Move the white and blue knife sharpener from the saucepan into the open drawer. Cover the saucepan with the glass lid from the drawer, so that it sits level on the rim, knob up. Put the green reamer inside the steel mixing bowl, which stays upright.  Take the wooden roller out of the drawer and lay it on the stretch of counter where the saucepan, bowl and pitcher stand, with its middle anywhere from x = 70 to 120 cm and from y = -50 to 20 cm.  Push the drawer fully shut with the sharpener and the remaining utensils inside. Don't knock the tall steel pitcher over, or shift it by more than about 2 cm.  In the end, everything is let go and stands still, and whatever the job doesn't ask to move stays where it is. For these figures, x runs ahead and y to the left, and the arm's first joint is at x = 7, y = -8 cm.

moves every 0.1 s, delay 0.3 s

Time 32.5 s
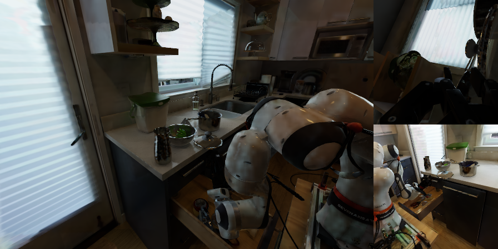C523 R537602409496445583479582553032e567528329

R524455501471505514505
R524463510471506514506
R524468517471506514500
R523475524472506514500
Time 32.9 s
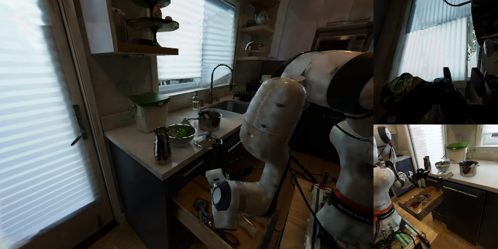C523 R537588407504465594469588535038e581505331

R522479528472506514500
R521484533472505513500
R520487537472505513500
R519491540473505513500
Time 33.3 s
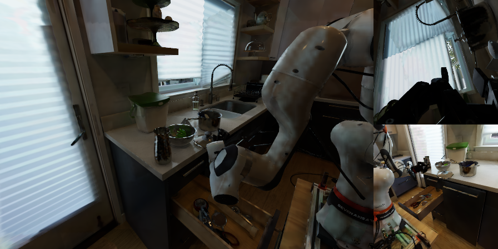C523 R539579414511491599456589513040e600488337

R517493541473505513500
R515497541474505513505
R513500541474505513505
R509502541475505512505
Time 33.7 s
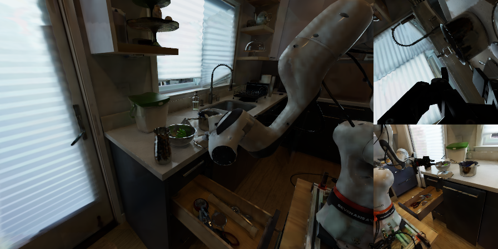C523 R541574428514517597445583494040e616481342

R506503542475505512500
R504505542475505512500
R502506543475505513500
R501507543476505513500
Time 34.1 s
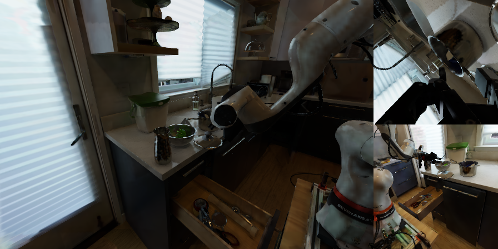C523 R544572442514541590435572477045e627478346

R500508544476505513500
R498510545477505513500
R496513547477505512500
R494516549478504512500
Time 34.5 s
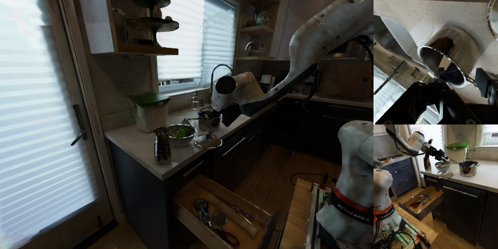C523 R546571455510563577425556465045e629478349

R493518551478504511500
R492519552478504511500
R491519553479504511500
R490520554479504511500
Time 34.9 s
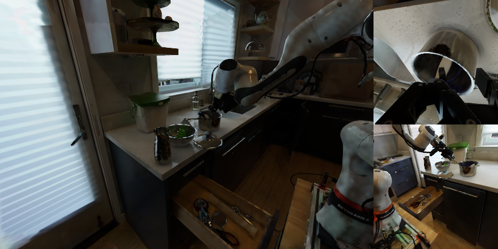C523 R548572468503580560417535456045e626480354

R489521553480504511500
R489521537485503507500
R488521532485503506500
R486521526485503506500
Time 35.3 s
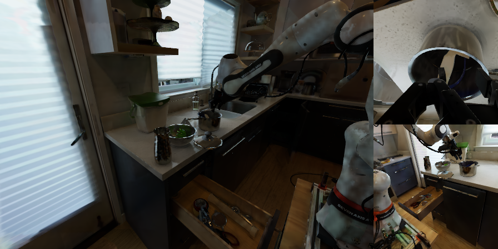C523 R549574485492591541412513454045e617484362

R486519524484502507500
R487517520487502505500
R488517517489501504505
R486517513490501504505
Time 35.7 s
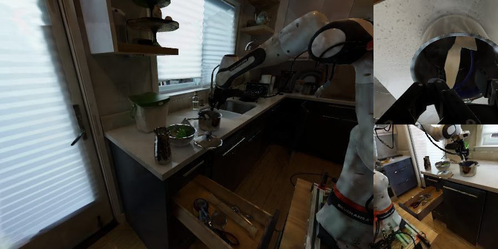C523 R549576493488594530411502455045e612489370

R486517510490501504500
R487516509490501504500
R487516508491501504500
R487516507491501504500
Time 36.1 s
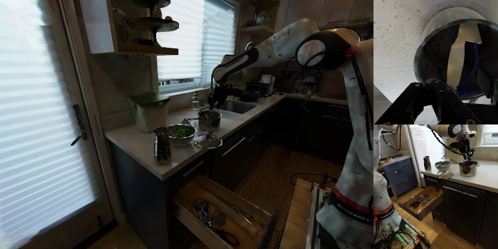C523 R549577498485596525410497456051e610493375

R487516506491501504500
R487516505492501503500
R487515502493501503500
R486514499494500502500
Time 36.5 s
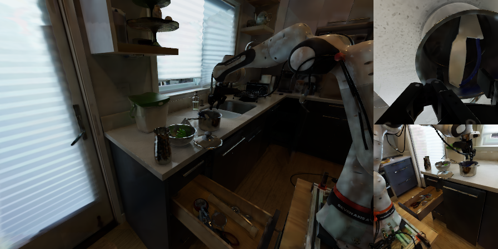C523 R549578501483596520410492457051e609496380

R486514496495500502500
R487513495495500502500
R487514494495500502500
R488514494495500502500
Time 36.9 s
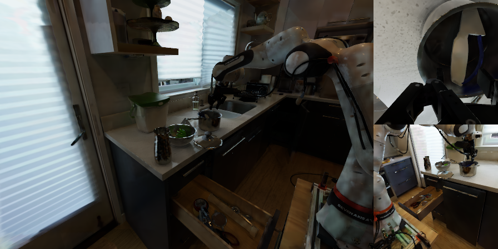C523 R549578503482597519410491458051e608498382

R490512496496500501500
R494509498
R497504500
hold
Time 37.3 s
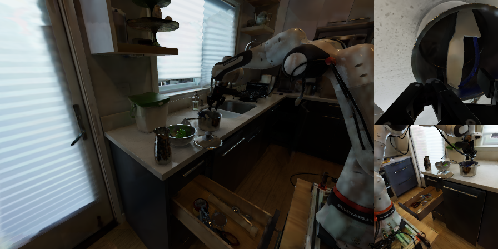C523 R547581501481597515410489458051e607499383

R501497500
R501497499
R502498499
R502499498
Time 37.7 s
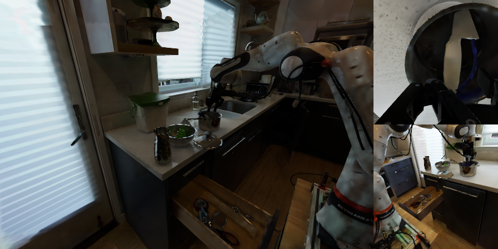C523 R546582502481597514410488458051e606501384

R502500498
R501500498
R501500498
R501500498
R501500498
R497514501499500498500
R492527505498501496500
R489537508497501495500
R486546511498501495500
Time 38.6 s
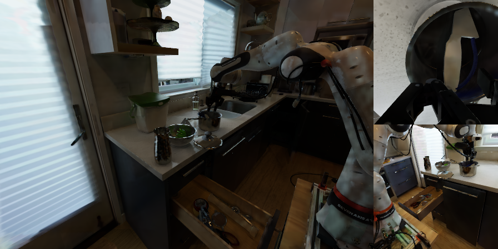C523 R546583501481597513410488458051e606502385

R485550514499501496500
R487541513
R489531514
R489521514503502501500
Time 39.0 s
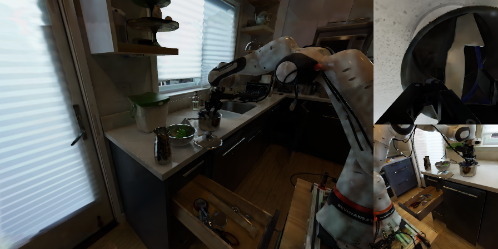C523 R544593501485598510410490458051e603506387

R490511513503503502500
R492506511503503502500
R493503509502502501500
R493502509502502501500
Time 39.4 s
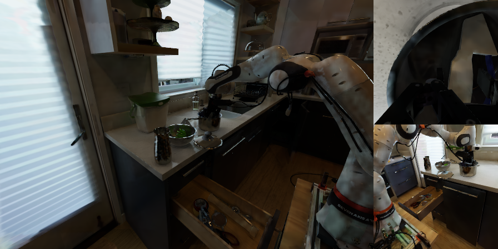C523 R543601503486599509410492457051e601510389

R493502509502502501500
R494503508502502501500
R495503508502502501460
R496503506501502501460
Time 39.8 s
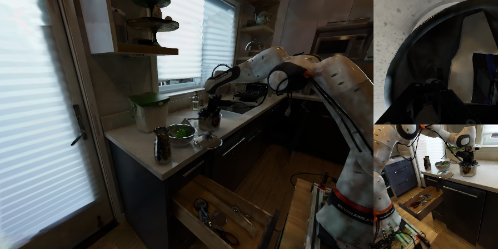C523 R543601503486599510410491457051e601511390

R498502504501501500460
R499500502500500500463
R500500500500500500468
R500500500500500500468
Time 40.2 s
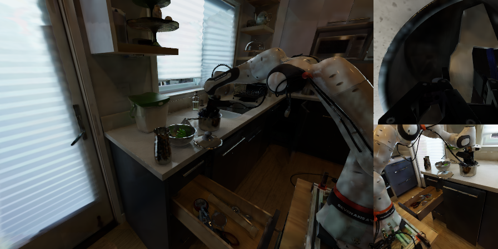C523 R542602505485598511409491459032e600512391

R500500499500500500468
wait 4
R501495498
R501489496
R501480496
R501471496
R502455495
R504443494
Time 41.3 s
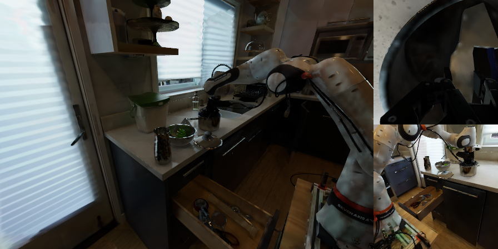C523 R541601505485598512409491459032e601512391

R506435493
R509433493
R511444493499500497490
R511455493499500496490
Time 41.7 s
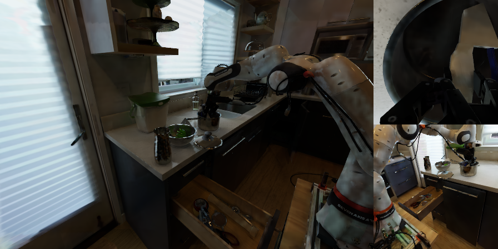C523 R539587506482598513409489459032e602510390

R511473494499500496490
R511486494498500496490
R511495495498500496490
R511497495498500496490
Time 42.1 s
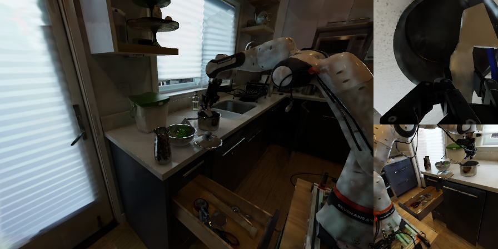C523 R539575505482597513410489459032e603507389

R510497496499500496490
R509497496499500496490
R508497496499500497490
R505497497
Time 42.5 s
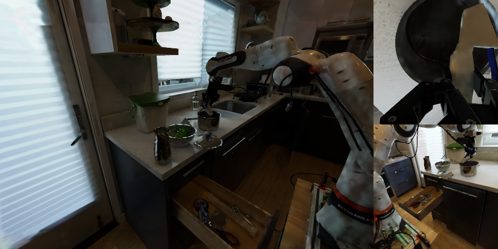C523 R540574505483598512409489459032e604507389

R503497498
R501498498
R500499498
R499500498
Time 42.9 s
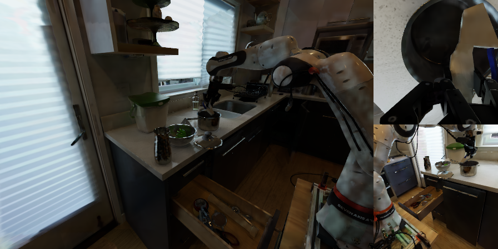C523 R542574505485598511409491459032e604507389

R499500498
hold
hold
hold
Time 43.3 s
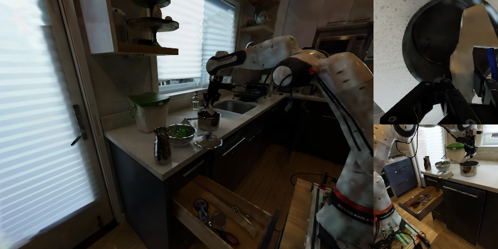C523 R541574504485598511409491459032e604507388

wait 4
R505502484500499499490
R510504470499498499490
R512504461499497498490
R513504455499496499490
R515505451499496499490
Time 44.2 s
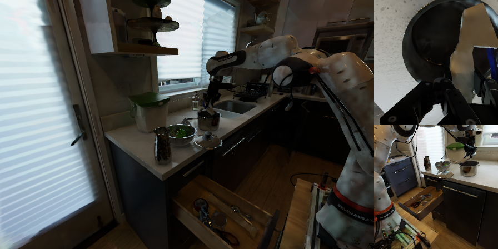C523 R543574502487599510409492459032e604505386

R517506450499496499490
R517508449499496499490
R516509449499496499490
R515510450500496500490
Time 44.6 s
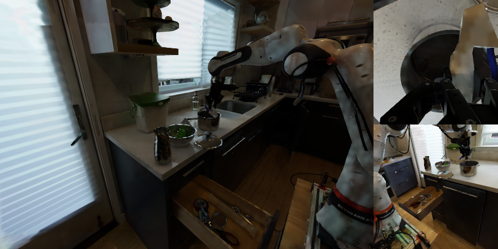C523 R546576489490599507410494457032e607497378

R514511451500496500490
R513511451500496500490
R512511452500496499490
R511511453500497499490
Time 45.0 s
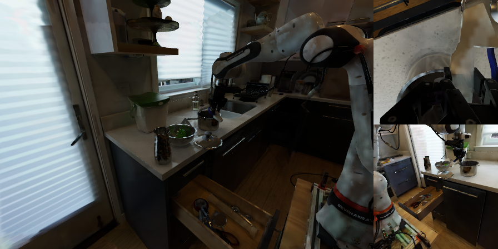C523 R550580473492600503412495452032e613488369

R509512454500497500490
R507512456501497500490
R506514457501497500490
R505514457501497500490
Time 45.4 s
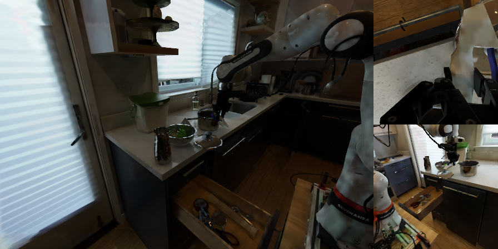C523 R554584460495600500414496449032e619484362

R504515458501497500490
R503515459501497500490
R502516460501497500490
R501516462501498500490
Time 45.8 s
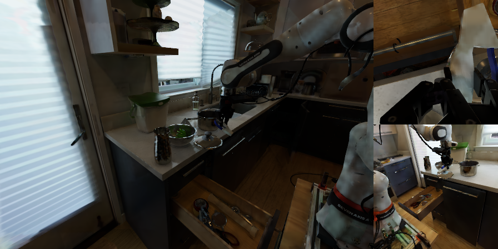C523 R556589445498600497416497446032e624481357

R500517463501498500490
R499518464501498500490
R498519465501498501490
R497520466501498501490
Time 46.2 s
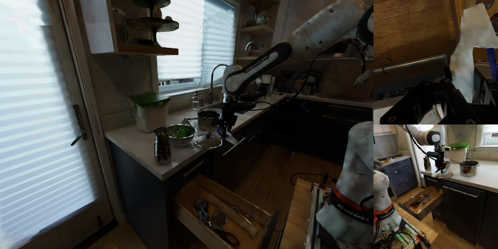C523 R558597430501600494418498442032e627479353

R496520466501498500490
R496520467501498500490
R494521468501497500490
R493522469501498501490
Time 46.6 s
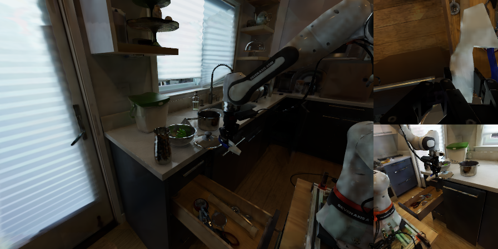C523 R558604419504600492420498440032e629478351

R492523470501498501490
R491524470500498501490
R489526471500498500490
R488527471500499500490
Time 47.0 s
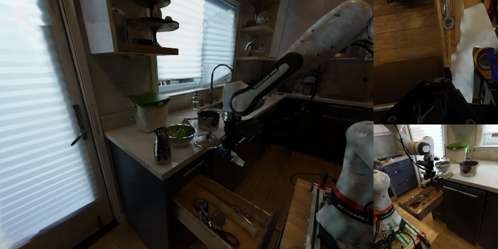C523 R558613405507599490423499436032e628478349

R486530472499499500490
R485532471
R483533471498500501490
R483533471498500501490
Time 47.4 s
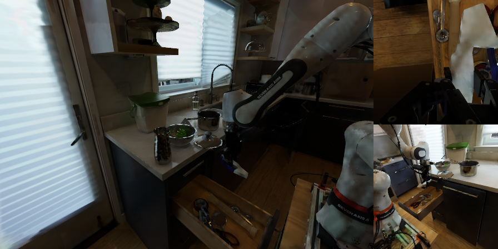C523 R558621393510599490426501433032e625479349

R482533470498500501490
R482533471498500500490
R482534470498500500490
R482535470498500500490
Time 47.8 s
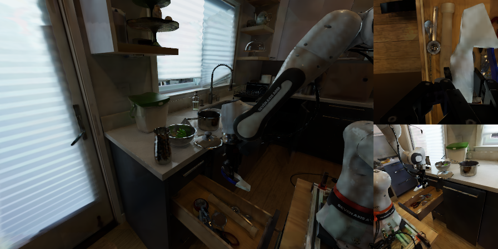C523 R557629384513598488428501430032e620480349

R482535469498500501490
R482536469498500501490
R482537469498500500490
R482537470498501500490
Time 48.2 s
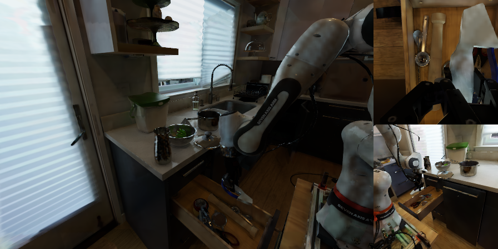C523 R556639371516598487431501427032e611483349

R482541473498501500490
R480544476
R479546478498502501490
R479551484498502501490
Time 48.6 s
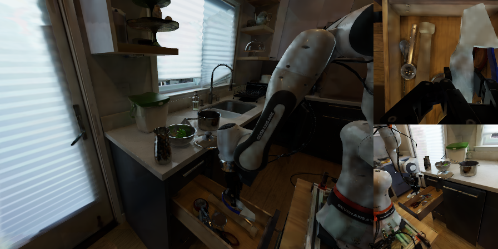C523 R556647362519597486433502425032e604487349

R480554489498503501490
R481557494499503502490
R481557497499503502490
R482553499499503502490
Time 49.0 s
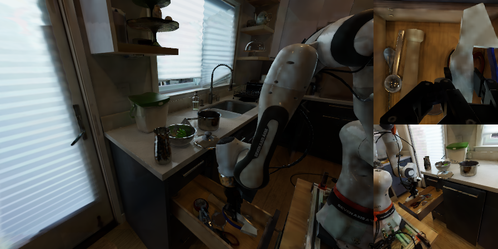C523 R555660355520597485435502424032e592495351

R482547501499503502490
R482540502499503503490
R482531503499503503490
R483526503499502503490
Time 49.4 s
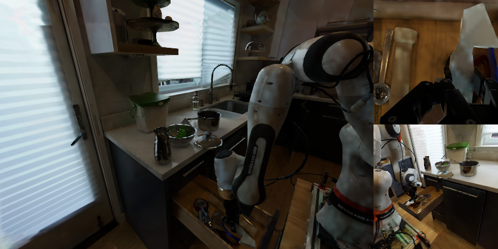C523 R555672353521597485434502425032e584502353

R484523503498502503490
R484521504498502503490
R485520504498502503490
R486519504499502503490
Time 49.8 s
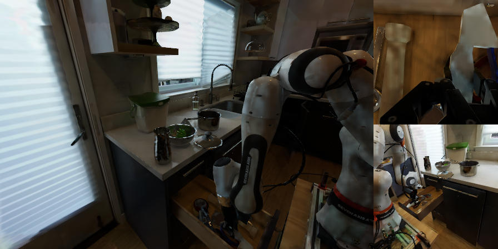C523 R554678353521597485434502425032e579509354

R486517504499502503490
R487516504499502503490
R487516504499502503490
R487514504499502503490
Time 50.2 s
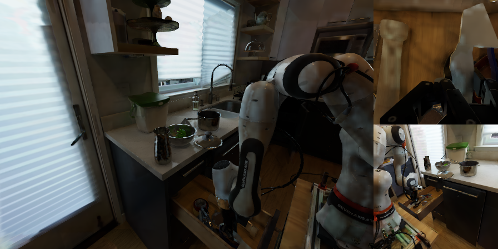C523 R554681353521597485434502425032e577511355

R487512504498502503490
R487510504498502503490
R487509504498502503490
R487508504499502503514
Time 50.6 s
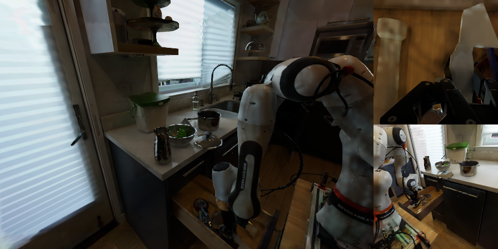C523 R554683353521597485434502425032e576513355

R487508504499502503511
R489508503499502502511
R493507502499501502505
R497505501
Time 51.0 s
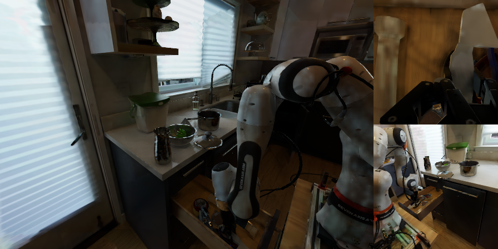C523 R552684354519597484433501425041e575514356

R500502500
hold
R500498499
R500497499
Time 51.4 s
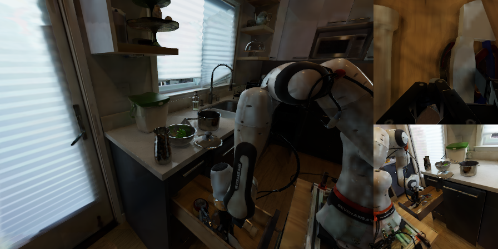C523 R550686354518597483433499426043e575516357

R500497500
R501498500
R501498500
R501498500
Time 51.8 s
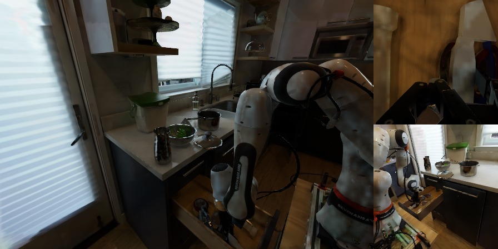C523 R550686354517597483433499426043e574516358

R501498500
R501498500
R501498500
R501498500
R501498500
R501498500
R501498501
R501498501
R502498501
R502499501
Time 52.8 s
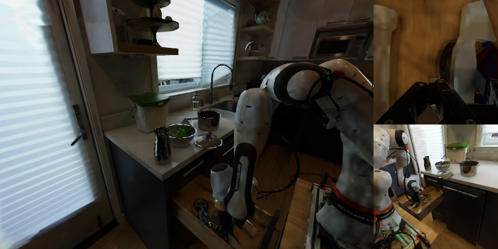C523 R550686354517597483433499426043e575516357

R502499501
hold
hold
hold
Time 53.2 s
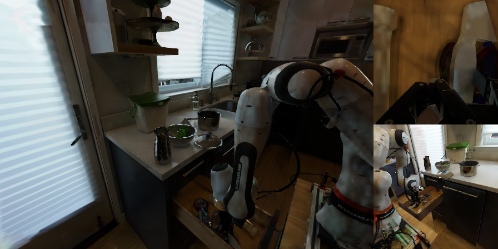C523 R550685354517597483433499426043e575516357

hold
hold
hold
R500488500
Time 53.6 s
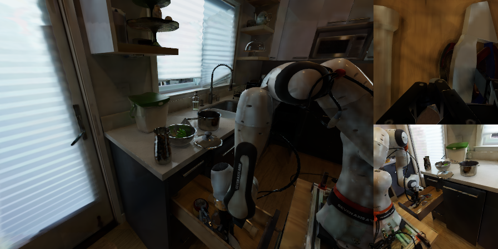C523 R550685354517597484433499426043e576514357

R500476500
R505460504501501500500
R510448507
R521456516506502501500
R530468524509504502500
R536481527512504503500
R528491519510503502500
